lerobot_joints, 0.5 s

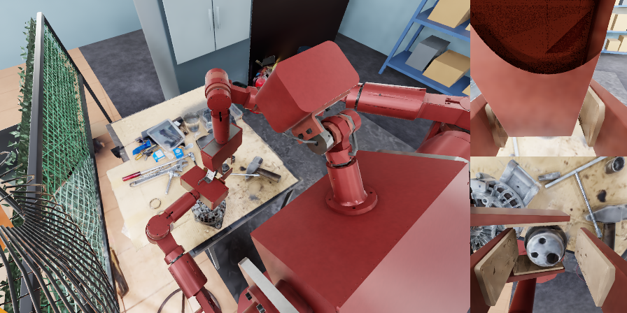R joints 25 109 34 -51 53 109 45, 402 4 225, 0 0 -100, 26 -97 0, 43. L joints 28 101 85 83 -65 -82 -106, 400 4 209, 25 -95 -18, -97 -25 1, 34. Camera 54 220 851, 46 -35 -81, -60 -80 0
{"right_j1.pos": 25.0, "right_j2.pos": 109.2, "right_j3.pos": 34.1, "right_j4.pos": -51.4, "right_j5.pos": 52.8, "right_j6.pos": 109.2, "right_j7.pos": 44.7, "right_grip.pos": 57, "left_j1.pos": 28.1, "left_j2.pos": 101.1, "left_j3.pos": 84.6, "left_j4.pos": 82.6, "left_j5.pos": -64.6, "left_j6.pos": -81.9, "left_j7.pos": -105.8, "left_grip.pos": 45}

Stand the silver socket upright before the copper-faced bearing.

{"right_j1.pos": 27.5, "right_j2.pos": 109.5, "right_j3.pos": 35.6, "right_j4.pos": -50.8, "right_j5.pos": 53.5, "right_j6.pos": 111.0, "right_j7.pos": 44.8, "right_grip.pos": 55, "left_j1.pos": 28.1, "left_j2.pos": 101.1, "left_j3.pos": 84.6, "left_j4.pos": 82.6, "left_j5.pos": -64.6, "left_j6.pos": -81.9, "left_j7.pos": -105.8, "left_grip.pos": 0}
